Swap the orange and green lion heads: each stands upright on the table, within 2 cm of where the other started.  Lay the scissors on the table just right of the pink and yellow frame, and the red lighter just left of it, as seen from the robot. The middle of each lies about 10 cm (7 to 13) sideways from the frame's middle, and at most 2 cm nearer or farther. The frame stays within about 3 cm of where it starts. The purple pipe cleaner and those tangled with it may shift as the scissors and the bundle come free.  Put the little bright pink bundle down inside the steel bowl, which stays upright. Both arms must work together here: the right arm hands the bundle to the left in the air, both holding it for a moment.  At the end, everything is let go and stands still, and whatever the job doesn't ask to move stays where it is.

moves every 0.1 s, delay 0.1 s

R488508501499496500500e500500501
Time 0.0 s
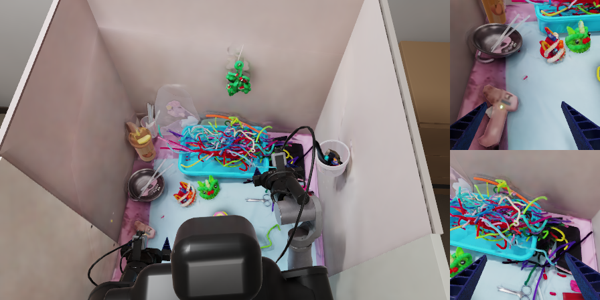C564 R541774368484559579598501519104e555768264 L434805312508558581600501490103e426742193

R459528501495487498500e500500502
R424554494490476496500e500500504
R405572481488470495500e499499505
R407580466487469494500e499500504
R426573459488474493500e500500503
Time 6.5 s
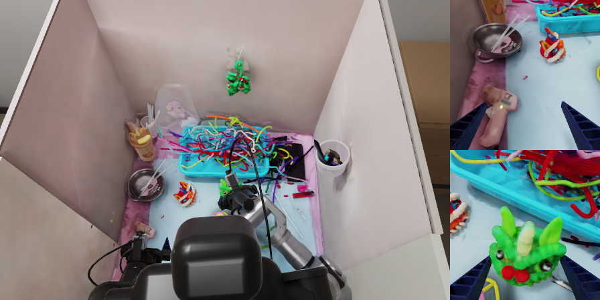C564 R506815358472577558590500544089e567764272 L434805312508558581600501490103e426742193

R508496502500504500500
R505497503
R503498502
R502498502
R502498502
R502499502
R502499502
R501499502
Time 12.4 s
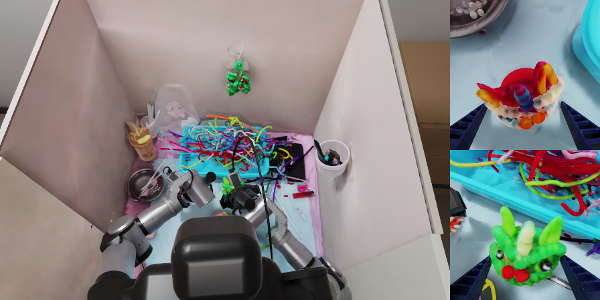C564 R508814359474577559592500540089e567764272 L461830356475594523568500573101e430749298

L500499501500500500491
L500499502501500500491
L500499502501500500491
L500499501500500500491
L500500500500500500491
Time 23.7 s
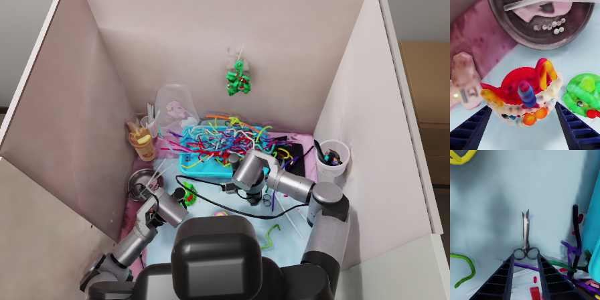C564 R531819353509600500501500600032e569728315 L443820337477594523568498574087e414761275

L517498500500501502500e504490520
L506499500e503495510
hold
hold
hold
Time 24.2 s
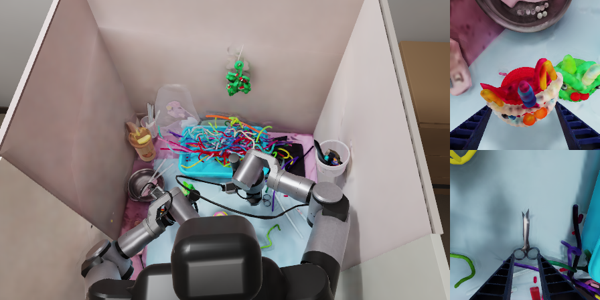C564 R531819353509600500501500600032e569728315 L449819338476594524568499573086e415757283

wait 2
L500499501e501500501
L501499502499503500500e502500502
L504499503499506500500e503500502
L507498505498508500500e504500503
L510497507498510499500e505500504
L511497509498512499500e505500503
L512497509498515499500e505500503
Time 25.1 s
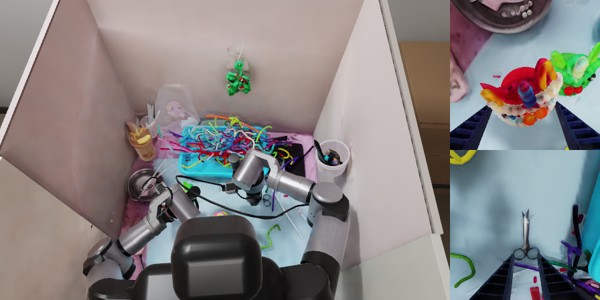C564 R531819353509600500501500600032e569728315 L452818340478595523578502562086e417757284

L513496510498517498500e506499504
L514495510497518498500e506499504
L515494511497519498500e508499505
L517494512498520498500e509499505
L517494512499520498500e508499505
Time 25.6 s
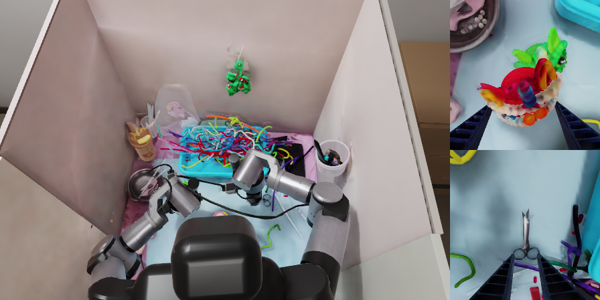C564 R531819353509600500501500600032e569728315 L458816344489596524595503532086e420756286

L518493512499521498500e508499505
L517492512499522498500e509499505
L518492512500523498500e509499504
L518492512501523497500e508499504
L518492511501522497500e508499504
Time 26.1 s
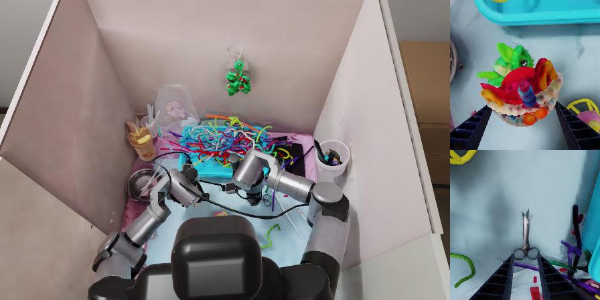C564 R531819353509600500501500600032e569728315 L467813350502597524600501490086e424756289

L517492511501521498500e508498504
L517492510502521498500e508498504
L516492510503520498500e507499503
L515492508503518498500e507499503
L515492508502517497500e507499503
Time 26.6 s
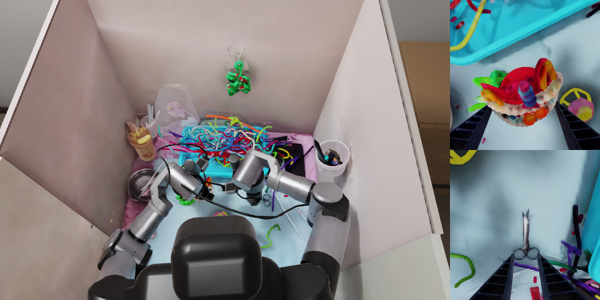C564 R531819353509600500501500600032e569728315 L475809355514596524588499452086e428755291

L513493507502516498500e507498503
L511494507503513498500e505499502
L511495505503511498500e504499501
L508496504502509499500e504499501
L507496503502507499500e504499501
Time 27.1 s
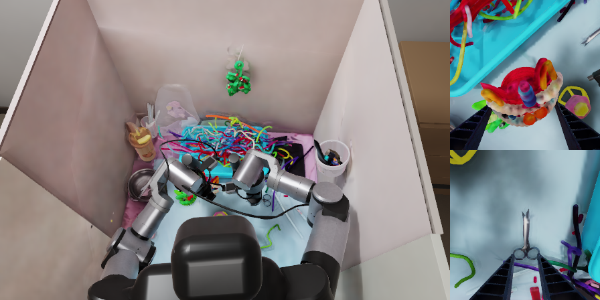C564 R531819353509600500501500600032e569728315 L480806358523595524573500431086e430754292

L504497503501503499500e502500501
L503499501e501500500
L502499501
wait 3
L502507502e501501499
L503524505e502502498
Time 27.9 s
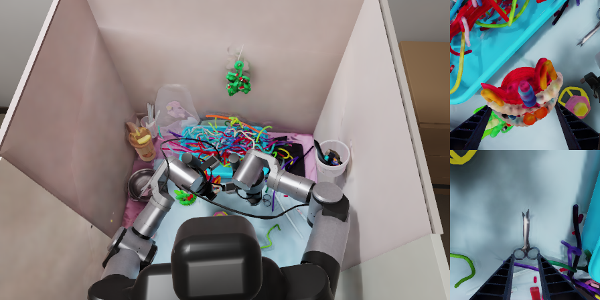C564 R531819353509600500501500600032e569728315 L482806359524594524570500428086e431754293

L502544506499500499506e504503496
L498556504e505504495
L494554501499500502500e505504495
L494538499e504503497
L496517498e501502498
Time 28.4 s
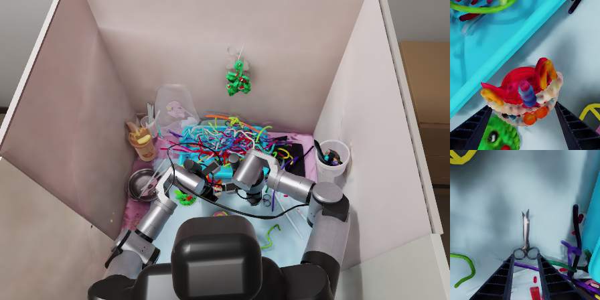C564 R531819353509600500501500600032e569728315 L482826362525594524569500428086e433755291

L498504499
L498502498
L498502498
L498502498
L498502498
L498502498
L498502498
L499502498
L499502499
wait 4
L500500500500500500518
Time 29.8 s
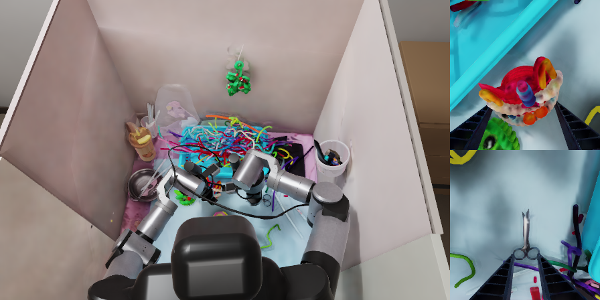C564 R531819353509600500501500600032e569728315 L481829362524594524569500428086e434756291

L500500500500500500518
L501498501500500499512
L501497502
L501498502
L501498502
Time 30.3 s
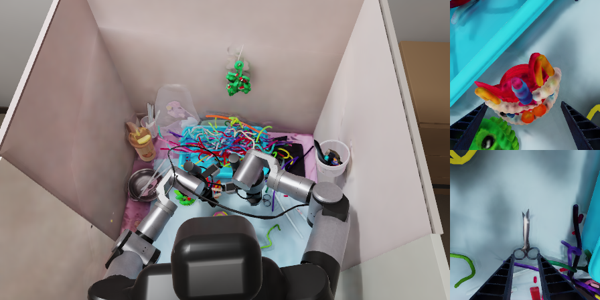C564 R531819353509600500501500600032e569728315 L481830361525594523569500428103e433756291

L501498502
L500490500
L498483498
L496471496
L494463493e478494505
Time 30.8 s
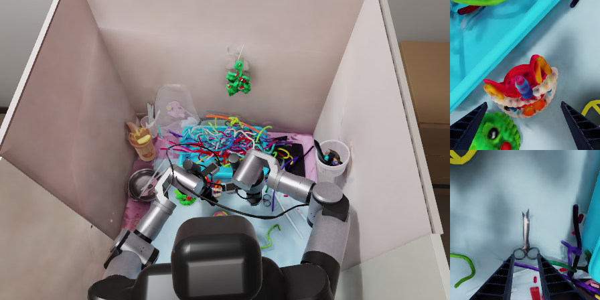C564 R531819353509600500501500600032e569728315 L480824361525594523569500428103e432755291

L495467496501500500460e479492507
L496476498502501501460
L500489498500501500460
L501497500500500500474
L500500500500500500486
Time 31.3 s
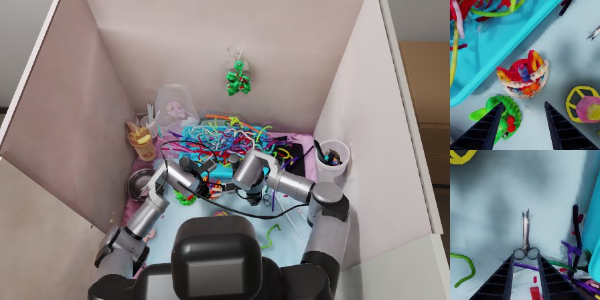C564 R531819353509600500501500600032e569728315 L479813359525594524569500428054e425753293

L500500500500500500495
hold
hold
L498498498500497499500
L495497497500494498500
L489495495501489497500
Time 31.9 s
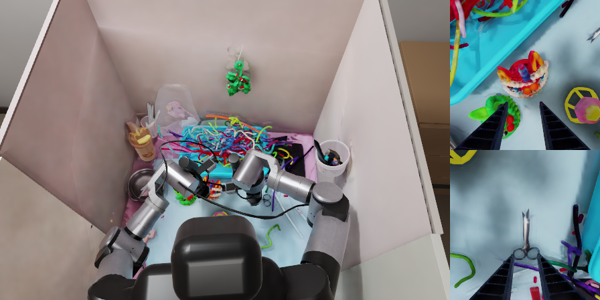C564 R531819353509600500501500600032e569728315 L479812359525594524571499430045e425754292

L485494494501485495500
L484493492502483494500e480508482
L483492492502482494500e480507481
L485492492502484494500
L484491493501482494500
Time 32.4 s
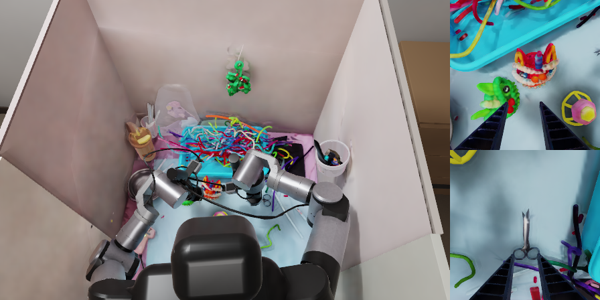C564 R531819353509600500501500600032e569728315 L471808356526590534588493453045e418758283

L483492493501482494500
L484492492502482493500
L483492492502482494500
L484492492501482494500
L485492492501482493500
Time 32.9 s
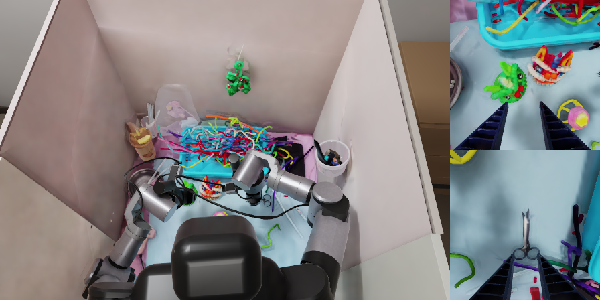C564 R531819353509600500501500600032e569728315 L463804352523587545597483485045e415762271

L484492492501482494500e494504480
L485492492501483494500e493503482
L486493493502485495500
L489495494501489497500
L493496495501492497500
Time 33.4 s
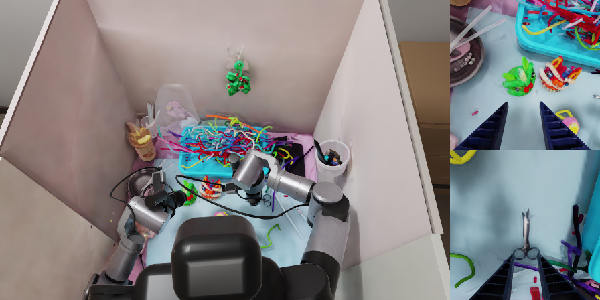C564 R531819353509600500501500600032e569728315 L456800349517583553595472514045e414765262

L493496497501492497500
L493497497500493497500e495499494
L494497497500494498500e493498497
L495498497501495499500
L496498497501496499500
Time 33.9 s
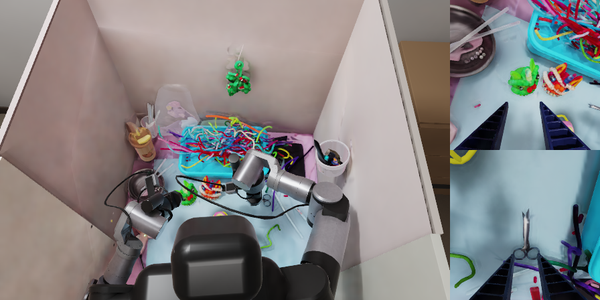C564 R531819353509600500501500600032e569728315 L453798347514582556591468525045e413765259

L496498497500495498500
L496498498500496498500
L498499499
Le495498501
Le495498501
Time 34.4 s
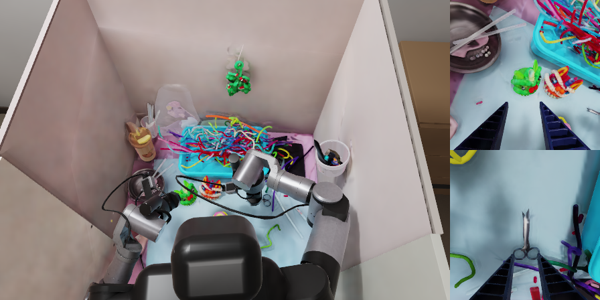C564 R531819353509600500501500600032e569728315 L451797346512582557589466531045e413766257

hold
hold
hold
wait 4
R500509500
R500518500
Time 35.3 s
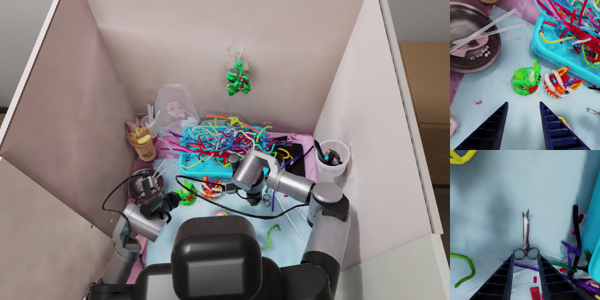C564 R530819354508600500501500600032e569729315 L451797346512581557589465530045e412765257

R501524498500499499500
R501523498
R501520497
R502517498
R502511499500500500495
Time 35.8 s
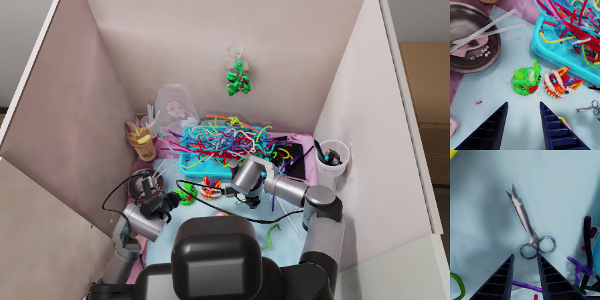C564 R530829353509600500500500600032e566733314 L451797346512581557589465530045e412765257

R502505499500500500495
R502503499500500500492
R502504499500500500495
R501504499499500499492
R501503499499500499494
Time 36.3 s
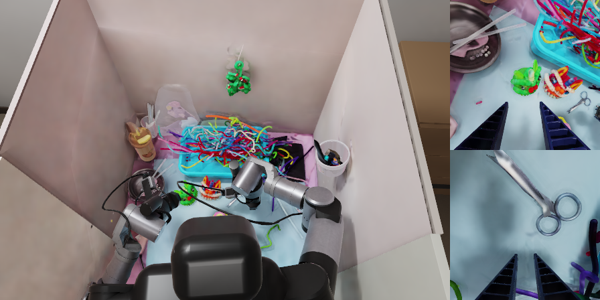C564 R530831353508600500501500600022e565734313 L451797346512581557589465530045e412765257

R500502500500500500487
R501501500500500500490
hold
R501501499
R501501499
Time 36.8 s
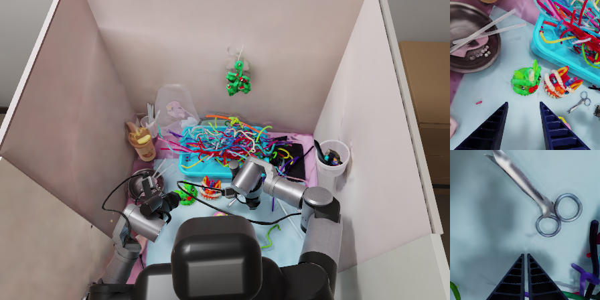C564 R530831353508600500501500600006e564734314 L451797346512581557589465530045e412765257

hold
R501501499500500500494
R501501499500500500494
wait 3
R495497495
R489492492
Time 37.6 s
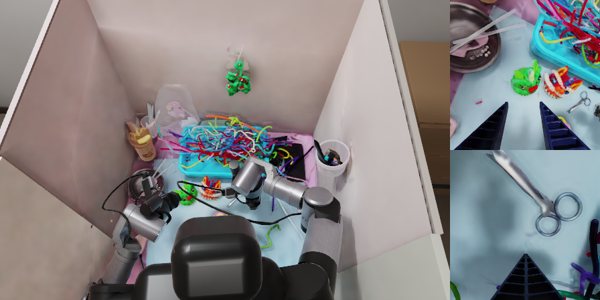C564 R530831353509600500501500600000e565734314 L451797346512581557589465530045e412765257

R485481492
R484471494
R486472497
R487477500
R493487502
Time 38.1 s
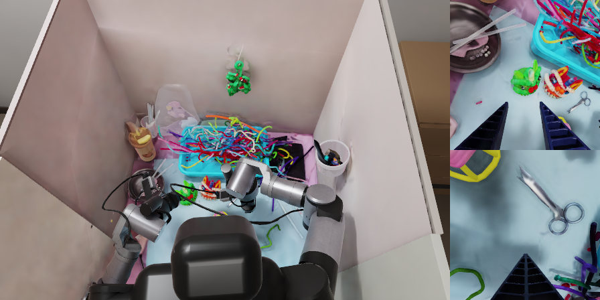C564 R525823348510600499500501600000e566731315 L451797346512581557589465530045e412765257

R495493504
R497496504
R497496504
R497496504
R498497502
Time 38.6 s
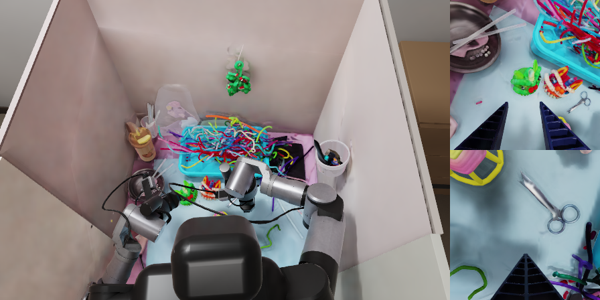C564 R524821348509600500500500600000e566731315 L451797346512581557589465530045e412765257

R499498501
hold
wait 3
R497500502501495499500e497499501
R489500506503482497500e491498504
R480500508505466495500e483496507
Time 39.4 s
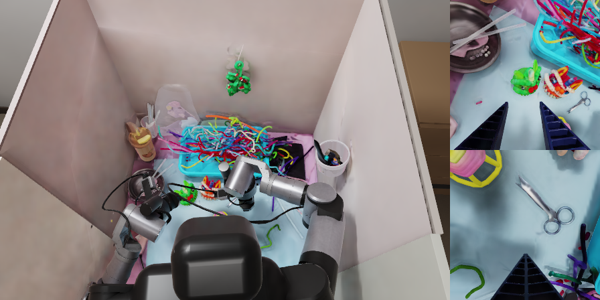C564 R522820349509600502494499600000e565730316 L451797346512581557589465530045e412765257

R473499509506457493500e479495508
R472498509507456491500e478494508
R475498506506463491500e480494507
R485499504504476493500e486496504
R494501501501490497500e494499501
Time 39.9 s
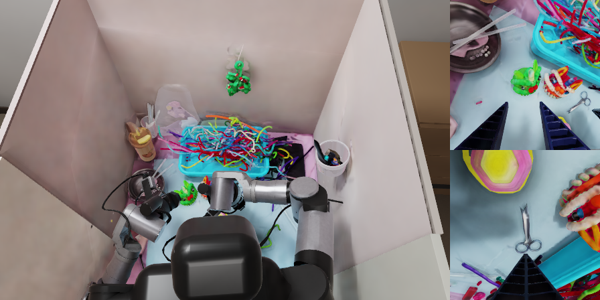C564 R509818354514597521433494574000e556727319 L451797346512581557589465530045e412765257

R500502500500497499500
R502502499
R502502499
R502502499
R502502499
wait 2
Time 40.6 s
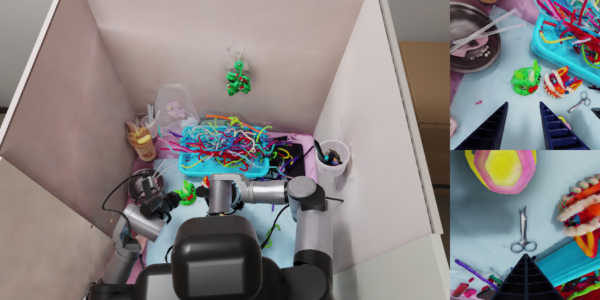C564 R509818354514596522429494570000e555727319 L451797346512581557589465530045e412765257

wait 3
R500509500500500500518
R500517500500501500518
R501522499500501499526
R501522500500501500515
R502519499499501500508
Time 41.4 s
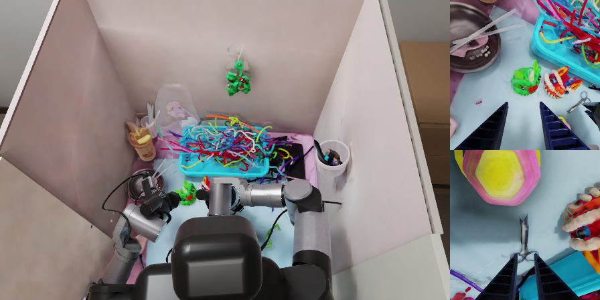C564 R508825354514596522429494570026e553730318 L451797346512581557589465530045e412765257

R502515500e493500501
R500509501e493496503
R501503502
R501501501501500500491
R500501500500500500491
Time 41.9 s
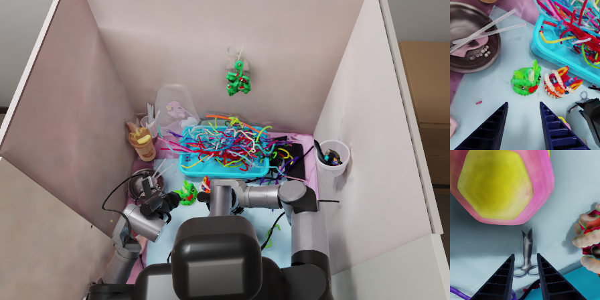C564 R509831354514597522429495570029e551731318 L451797346512581557589465530045e412765257

R500501500500500500490
R500502500500501500494
R500501500500501500487e496496502
R500501501500501500489e497495503
R500500501500500500495
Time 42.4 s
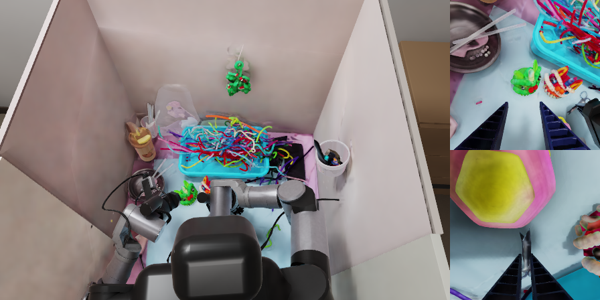C564 R509831354514596522429495570012e550731318 L451797346512581557589465530045e412765257

hold
hold
hold
R500500500500500500490
R500500500500500500490
R500500500500500500491
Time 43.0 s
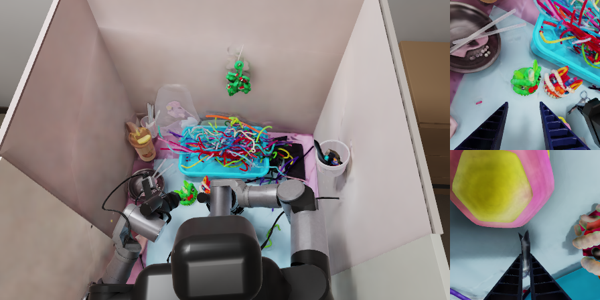C564 R509831354515596522429495570010e550730318 L451797346512581557589465530045e412765257

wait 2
R500494500
R500488500
R499479501
R497472501
R495475502
